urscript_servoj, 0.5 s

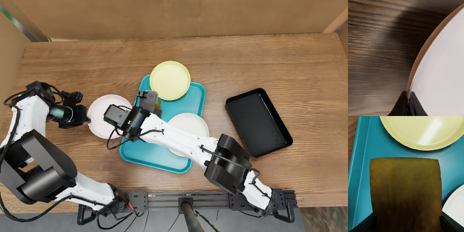R joints 61 130 114 -65 32 70, 313 132 114, 55 -11 -83, -17 -99 1, 48. L joints 33 106 76 -61 15 22, 302 390 81, 12 -24 -96, 15 -96 26, 3. Camera 66 36 788, 33 1 -94, -2 -100 -2
servoj([1.0714, 2.2672, 1.9844, -1.1267, 0.5618, 1.2132]) # right
rq_move(124) # right
servoj([0.5731, 1.8527, 1.3223, -1.0706, 0.2629, 0.3833]) # left
rq_move(247) # left

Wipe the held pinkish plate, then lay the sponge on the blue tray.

servoj([1.0703, 2.2766, 2.0016, -1.1511, 0.5641, 1.2131]) # right
rq_move(232) # right
servoj([0.5691, 1.8407, 1.3120, -1.0652, 0.2658, 0.3768]) # left
rq_move(255) # left
